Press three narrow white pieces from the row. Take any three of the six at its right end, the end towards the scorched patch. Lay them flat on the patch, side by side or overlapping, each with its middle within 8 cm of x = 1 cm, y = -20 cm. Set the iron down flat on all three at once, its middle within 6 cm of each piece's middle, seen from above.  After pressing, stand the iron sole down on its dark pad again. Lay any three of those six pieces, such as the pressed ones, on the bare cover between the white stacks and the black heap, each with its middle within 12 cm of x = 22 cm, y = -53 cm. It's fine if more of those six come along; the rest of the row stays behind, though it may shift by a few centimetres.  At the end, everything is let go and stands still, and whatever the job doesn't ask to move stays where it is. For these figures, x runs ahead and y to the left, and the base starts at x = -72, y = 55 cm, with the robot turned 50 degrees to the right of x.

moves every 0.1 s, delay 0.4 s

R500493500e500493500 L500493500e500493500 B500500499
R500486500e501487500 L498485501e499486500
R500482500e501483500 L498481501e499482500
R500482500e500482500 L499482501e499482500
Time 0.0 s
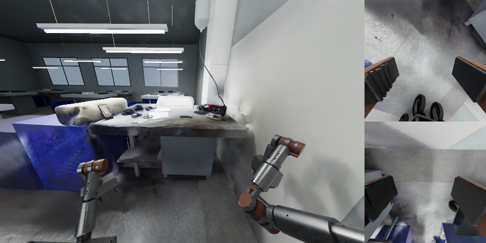C519 R614632356501600502497502400072e571610318 L389660359500596527578483560072e418641291 E500519

R499482500e500482500 L499482501e499482501
R499482500e500483500 L499482501e500482501
R500482501e501482500 L500482501e500482500
R500482501e501482498 L500482501e499480497
R500482500e501481498 L499481500e499479497
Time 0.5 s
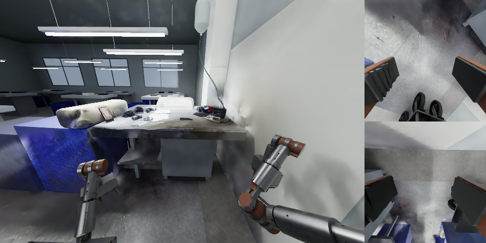C519 R612633360501600502498502400072e570612321 L388662362500596527578483560072e417643293 E500519

R500482500e501482499 L499482500e499481499
R500482500e501482500 L500482500e499482499
R500482501e501482498 L500482501e499480497
R500482500e501481497 L499481500e499478497
R500482500e501482498 L499482500e500480498
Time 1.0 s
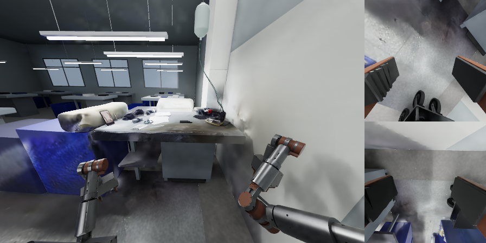C520 R618633360501600502498502400072e575613321 L394662363500596527579483560072e422644295 E500519

R500482500e500482500 L499482500e500482500
R499483500e501482498 L500482501e499480497
R499482500e501481498 L500481500e499479497
R500482500e501482499 L499482500e499481499
R500482500e501482500 L499482501e499482500
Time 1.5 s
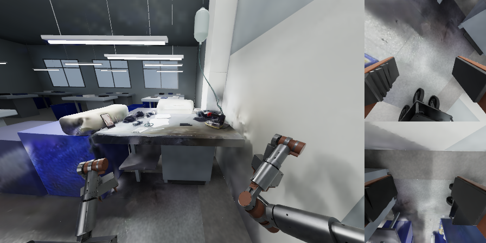C520 R616631361501600502498502400072e574611322 L392660362500596526578483560072e421642294 E500519

R500482501e501482498 L500482501e499480497
R500481500e501481498 L500481500e499479496
R500482500e501482499 L499482500e499481498
R500482500e500483499 L499482500e500482500
R499482500e501482498 L500483501e500480497
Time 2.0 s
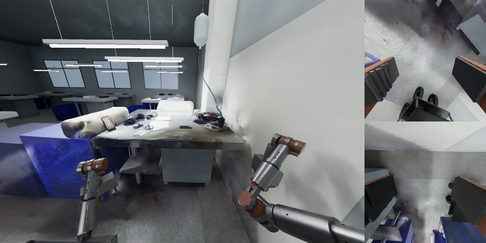C519 R611630361501600502497502400072e568610323 L387659365500596527579483560072e415641297 E500519

R500482500e501481497 L500481501e499479497
R500482500e501482499 L499481500e499480499
R500482500e500482500 L499482500e500482500
R500482500e500483500 L500482500e500482500
R499482501e501482498 L500483501e499481497
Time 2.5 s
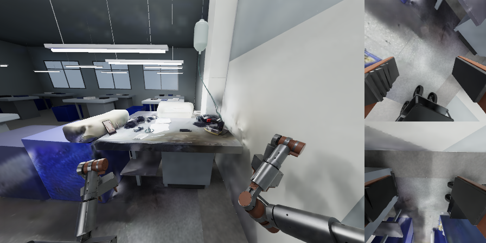C519 R615630363501600502498502400072e573609324 L391658366500596527578483560072e420641297 E500519

R500481500e501481498 L499482500e499479497
R500482500e501482499 L499481500e499480499
R500483500e500483500 L500481501e499482500
R500482500e500483500 L500482501e500482500
R499482501e501482498 L499483501e500480497
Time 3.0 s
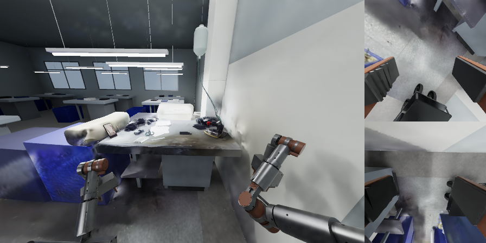C518 R612628360501600502498502400072e569608322 L387657362500596527578483560072e416639294 E500519

R500482500e501481498 L499481500e499479497
R500482500e501482499 L500482500e499481499
R500482500e501482500 L500482500e500482500
R500482500e500482500 L499482500e500482500
R500482500e500482500 L499482501e499482500
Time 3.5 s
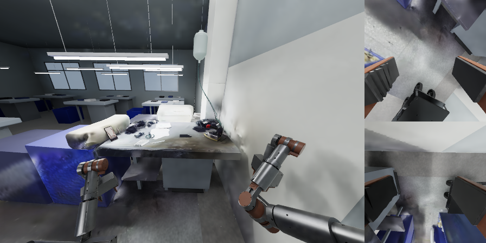C519 R617631362501600502498502400072e574611324 L392660365500596527578483560072e421642297 E500519

R499482500e500483500 L500482500e499482500
R499482501e501482498 L500482501e499480497
R500485500e501485498 L499485500e499483497
R500493500e501493499 L499493500e500492499
Re501498499 Le499497498
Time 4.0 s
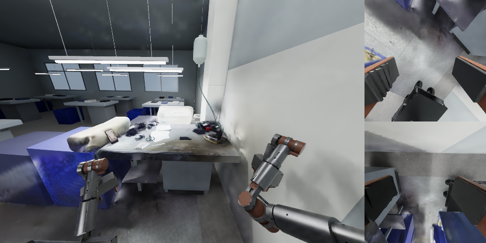C519 R617630361501600502499502400072e574609322 L392659361500596526578483561072e422641294 E500519

Re501499498 Le499497498
Re501499498 Le499497498
Re501499498 Le499497498
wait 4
B504502503
B509504507
B513506510
B517507511
B518508512
B518508512
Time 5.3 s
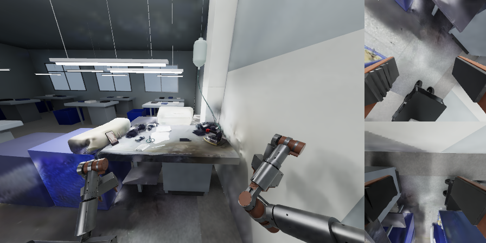C520 R614633357501600502497502400072e571613319 L390662361500596527579483559072e418644293 E500519

B518508512
B518508512
B518508512
B519507513
B519507513
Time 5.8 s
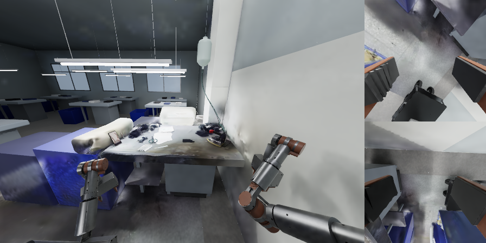C520 R614632356500600502498502400072e571611317 L389661358500596527578483560072e418643290 E500519

B519507513
B518508513
B518508513
B518508512
B518508512
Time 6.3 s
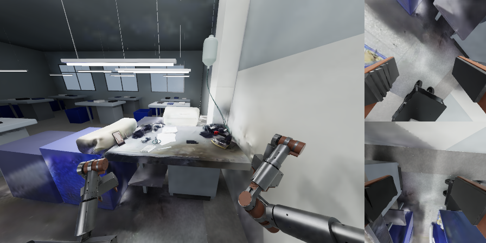C519 R616635360500600502498502400072e574614321 L392664361500596527578483560072e421646293 E500519

B518508513
B518508513
B518508513
B518507512
B519507512
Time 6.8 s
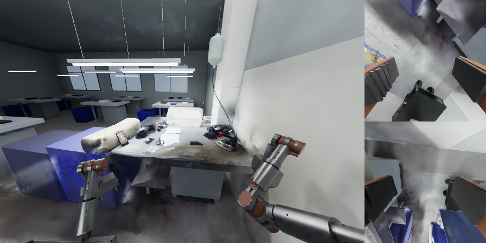C520 R614634360500600502498502400072e571614322 L390663363500596527578483560072e418645295 E500519

B519507513
B519508513
B519508513
B518508513
B518508512
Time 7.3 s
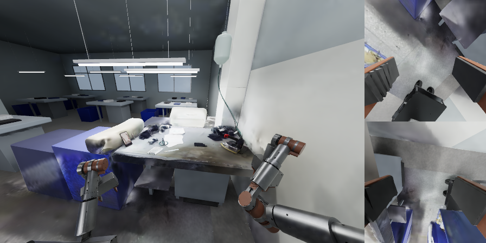C520 R615632358501600502497502400072e572611320 L391660362500596527579483559072e419642293 E500519

B518508513
B518508512
B518508513
B519507513
B519507513
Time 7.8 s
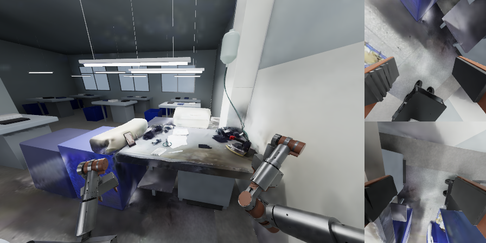C520 R614633359500600502498502400072e571613321 L390662361500596527578483560072e419644293 E500519

B519507513
B518508513
B518508513
B518508512
B518508512
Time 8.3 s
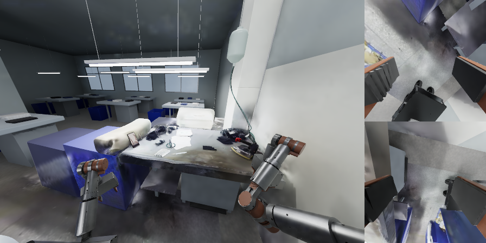C519 R616636359500600502498502400072e574615321 L392665361500596527578483560072e421647293 E500519

B519507512
B519507513
B519507513
B518508513
B518508513
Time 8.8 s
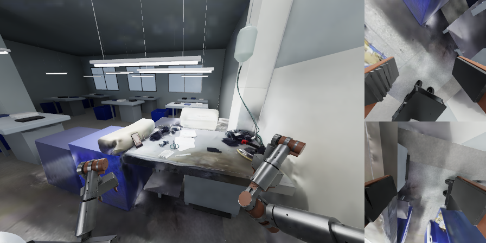C520 R613633360501600502497502400072e571612322 L389662364500596527579483559072e417644296 E500519

B518508513
B518507513
B519507512
B519507512
B519508512
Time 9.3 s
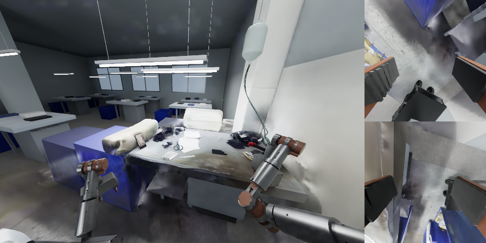C519 R612634358500600502497502400072e570613320 L388662362500596527579483560072e417644294 E500519

B518508513
B518508513
B518508513
B518507513
B519507513
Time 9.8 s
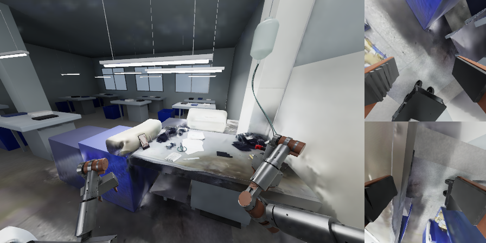C519 R612632360500600502499502400072e570612321 L388661360500596527578483561072e417643292 E500519

B519507512
B519507512
B519508513
B518508513
B518508513
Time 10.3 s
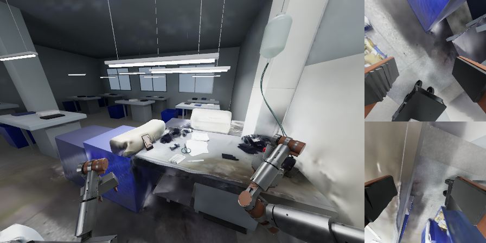C520 R614634362500600502498502400072e572614323 L390663363500596527578483560072e419645296 E500519

B518508513
B518507512
B519507513
B519507513
B519507513
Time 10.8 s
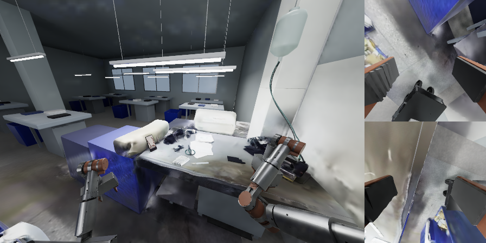C519 R608631364500600502499502400072e566610326 L384659365500596527578483561072e413641297 E500519

B519508513
B519508512
B518508512
B518507512
B518507513
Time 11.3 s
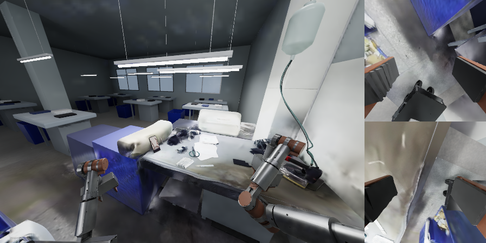C519 R612633361500600502498502400072e570612323 L388662363500596527578483560072e417644295 E500519

B518507513
B519507513
B519507513
B519507513
B519508513
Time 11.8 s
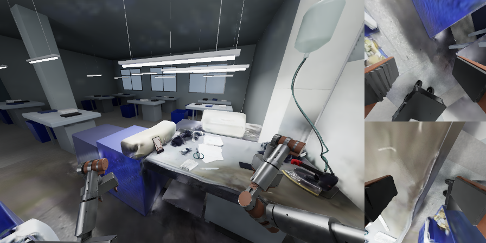C519 R616629360501600502497502400072e573609322 L392658364500596527579483559072e420640296 E500519

B518508513
B518508512
B518507512
B519507513
B519507513
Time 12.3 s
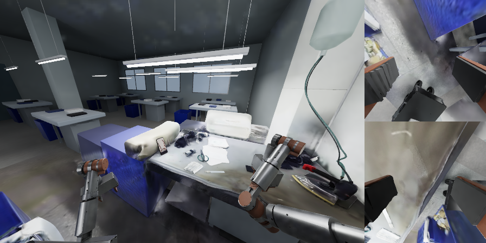C520 R613635361500600502498502400072e570614322 L388664362500596527578483560072e417646294 E500519

B519507513
B519507513
B518507512
B518507513
B518508512
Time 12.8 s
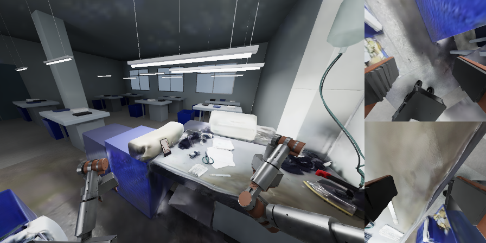C520 R613633361500600502498502400072e571613323 L389662364500596527578483560072e418644296 E500519

B519508513
B519508513
B519507513
B519507513
B518507513
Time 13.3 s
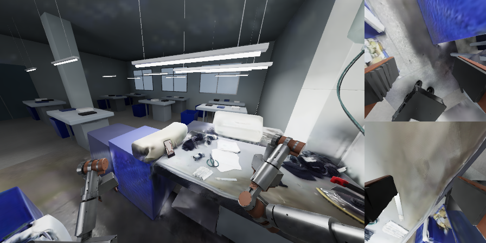C520 R612632360500600502499502400072e570611321 L388660360500596527578483561072e417642292 E500519

B518507512
B518507513
B519507513
B519507513
B519507513
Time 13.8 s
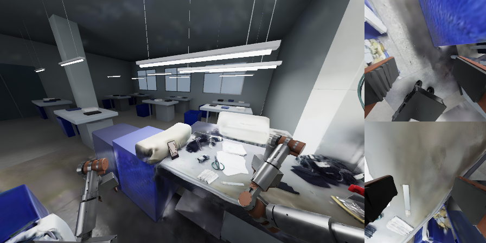C519 R612634362500600502499502400072e569614323 L387663362500596527578483561072e417645295 E500519

B519507512
B519507512
B518507512
B518507513
B518508513
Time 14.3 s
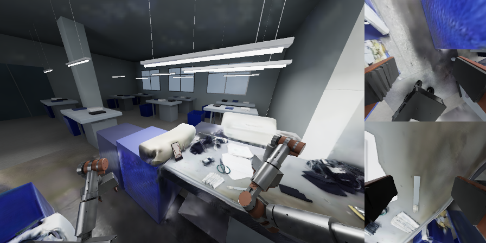C520 R612634359500600502498502400072e569613321 L388663362500596527578483560072e416645294 E500519

B514506510
B510504506
B505502503
hold
hold
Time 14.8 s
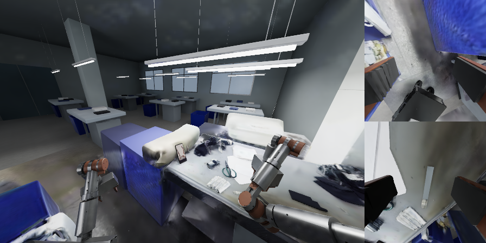C520 R612633361500600502498502400072e570613323 L388662364500596527578483560072e417644296 E500519

hold
hold
E271577
E271577
E313535
E384504
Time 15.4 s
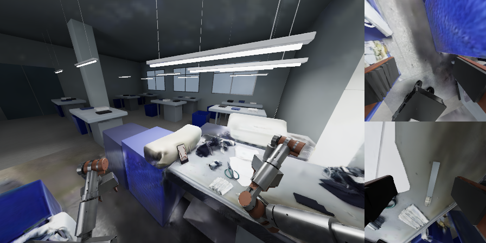C519 R615632360500600502499502400072e573612321 L391661360500596527577483561072e420643292 E496520

E455501
E492501
hold
hold
R499499501e500500501
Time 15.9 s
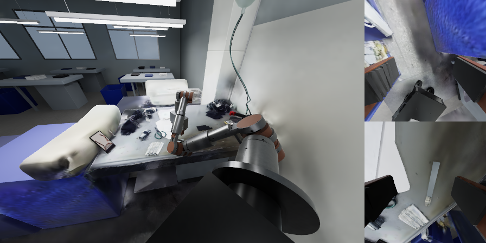C535 R493627404499600502569502427072e490606347 L332656248481596519514483598072e400638220 E456534

R494494506503499501500e501499503
R487488511506497503500e501498505
R480483515508495504500e501497508
R475477519510494504500e502495512
R469471521512492505500e503494515
R464466521513491506500e503493517
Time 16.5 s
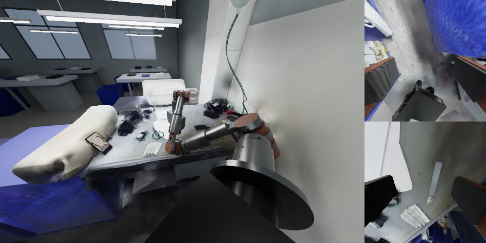C535 R487625405497600505571505430072e487606348 L331656244481596519511483598072e400638217 E454534

R461463518514490506500e504492519
R457460514514488506500e506492521
R455459509514487506500e507491523
R455460504514486506500e508490524
R455464497512486505500e509489525
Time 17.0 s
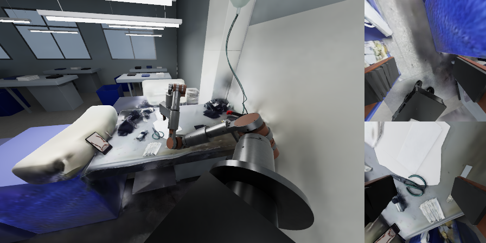C535 R470611415486596524578526444072e489604354 L331656244481596519511483598072e400638217 E454534

R457469491511486503500e510487526
R461475485509485502500e512487527
R466484481507485500500e514486528
R471493479505486498500e515485528
R478501477502487497500e516485527
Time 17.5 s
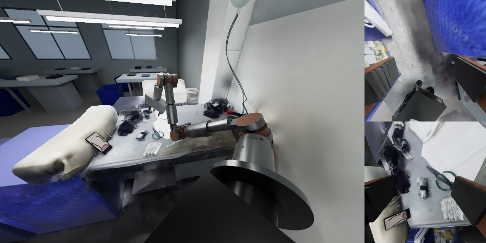C535 R446591417467586540585545473072e493599366 L331656244481596519511483598072e400638217 E454534

R486509478500489495500e518484527
R494517480499491493500e520483527
R502523482497492491500e521483526
R510527485494495490500e521483524
R516528489493498490500e522483523
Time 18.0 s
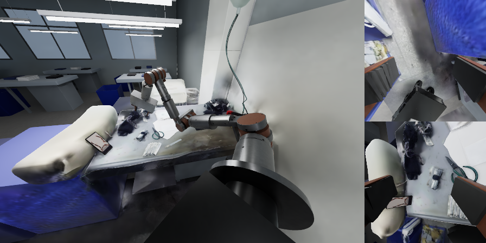C535 R429587405458583537589545500072e500592380 L331656244481596519511483598072e400638217 E454534

R521529492493500489500e523484522
R526529495492502489500e522484520
R528527497491503489500e522485518
R530524499491505489500e521486516
R530520500492506490500e520487514
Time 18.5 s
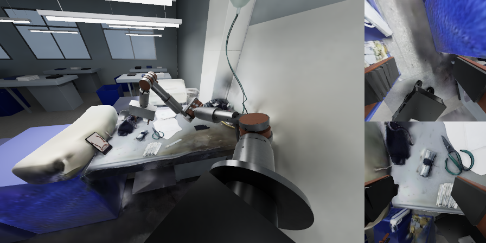C535 R433601395469592524595530506072e511584393 L331656244481596519511483598072e400638217 E454534

R528518501493506491500e519488512
R526515502494506492500e517490510
R522511502494506494500e515491508
R518508501495505495500e512493507
R513505501497504496500e508495504
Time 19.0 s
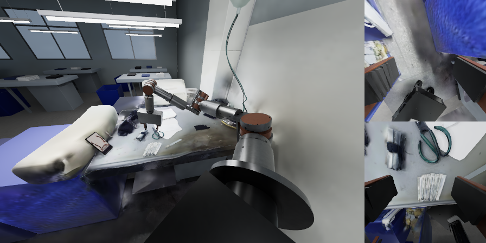C535 R447614393489599509599511495072e522577401 L331656244481596519511483598072e400638217 E454534

R507503501498503498500e505497502
R503501500e503499501
hold
hold
hold
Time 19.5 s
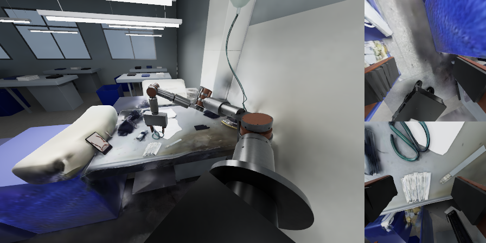C535 R457620393499600501599501486072e528573405 L331656244481596519511483598072e400638217 E454534

hold
R501505496
R501510491
R503522480
R505533471501501500500
R507537467
R506537467500501500500
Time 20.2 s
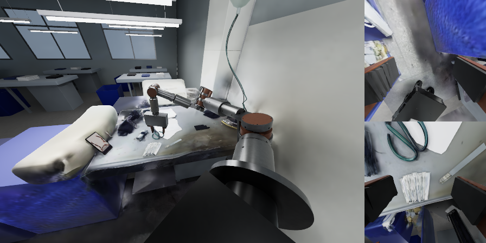C535 R457621392500600500599500484072e529574405 L331656244481596519511483598072e400638217 E454534

R504527476
R504517485
R502507493
R500502498
hold
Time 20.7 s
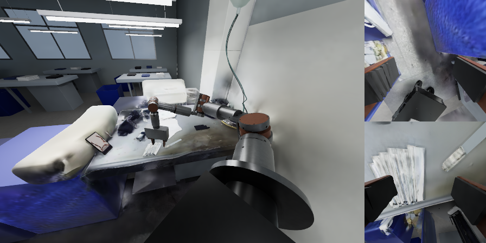C535 R460637378499600501598501482072e530583403 L331656244481596519511483598072e400638217 E454534

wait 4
R500501500
hold
R500502500
R500502500
R500502500
R500502500
R500503500
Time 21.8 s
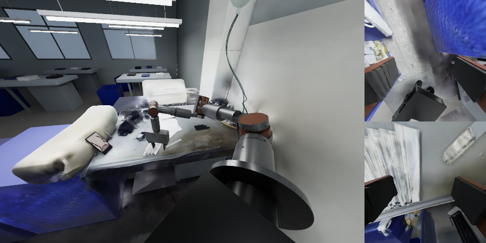C535 R460640375499600501598501482072e530586402 L331656244481596519511483598072e400638217 E454534

R500503500
R500503500
R500502500
R500502500
R500503500
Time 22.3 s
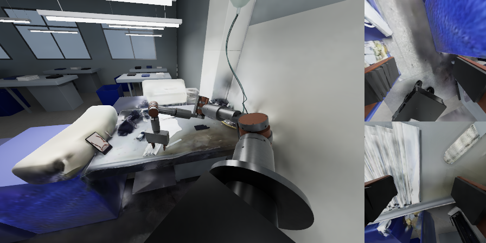C535 R460642375499600501598501482072e530586402 L331656244481596519511483598072e400638217 E454534

R500503500
R500502500
R500502500
R500503500
R500500500
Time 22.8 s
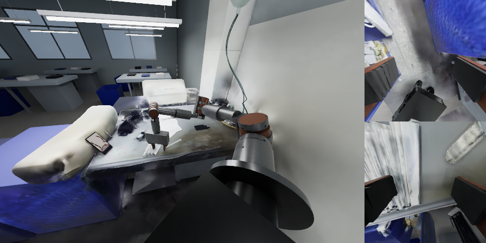C535 R460643375499600501598501482072e530587402 L331656244481596519511483598072e400638217 E454534

R500500500
R500500500
R501499500
R501498500
hold
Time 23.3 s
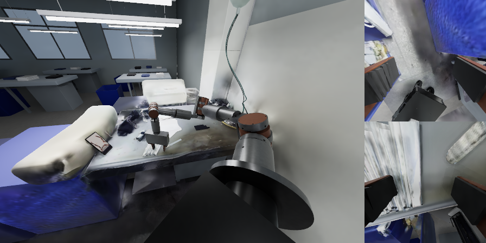C535 R460643375499600501598501482072e530587402 L331656244481596519511483598072e400638217 E454534

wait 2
R500502500
R500503500
R501502500
R503501499
R506503499
R508504499
R510504498
R511504498
R510503499
R511502499
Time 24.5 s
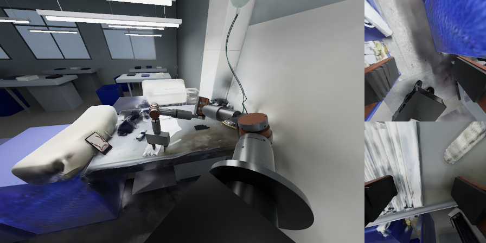C535 R461644374498600501598502482072e532588403 L331656244481596519511483598072e400638217 E454534

R510501498
R509501498
R505496499
R501491500
R490493502500500500489
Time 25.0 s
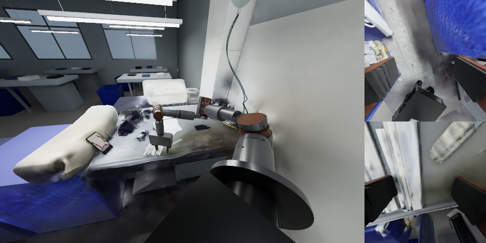C535 R465645373497600501598503483072e536588404 L331656244481596519511483598072e400638217 E454534

R481496504500500500489
R486503502
R494509500
R499508500
R500504500
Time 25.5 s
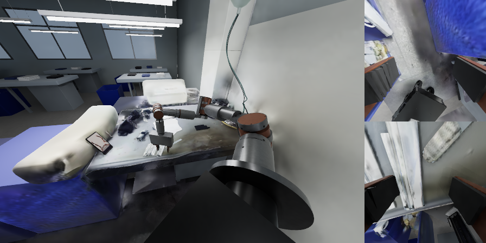C535 R466644374499600501598501482064e535588404 L331656244481596519511483598072e400638217 E454534

hold
hold
hold
hold
R500497500
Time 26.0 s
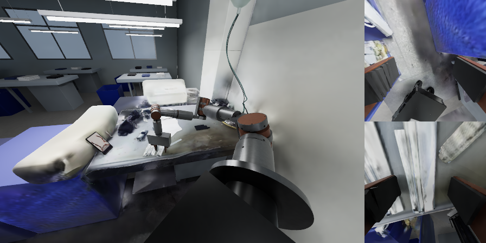C535 R463645374499600501598501482062e533588403 L331656244481596519511483598072e400638217 E454534

R500495500
R500496500500500500482
R500498501500500500482
R500500501500500500493
hold
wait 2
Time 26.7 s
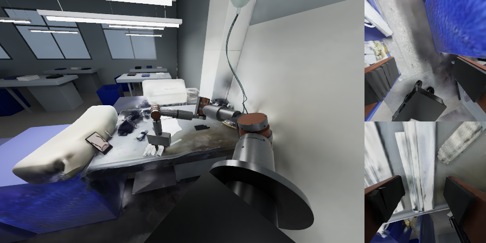C535 R463645374499600501598501482049e533588403 L331656244481596519511483598072e400638217 E454534

R500501500
R500503499
R500503500
R500503500
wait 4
R500499500
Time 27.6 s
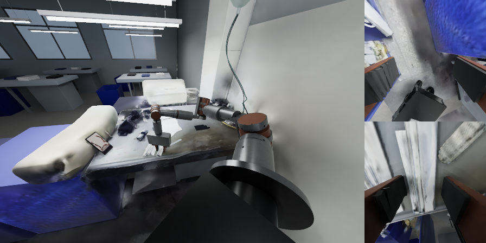C535 R463646374499600501598501482046e533588403 L331656244481596519511483598072e400638217 E454534

R500498500
R500499500500500500466
R500500500500500500466
R500500500500500500485
R500500500500500500494
R500500500500500500494
R500499500500500500494
R500492500500500500504
R500485500
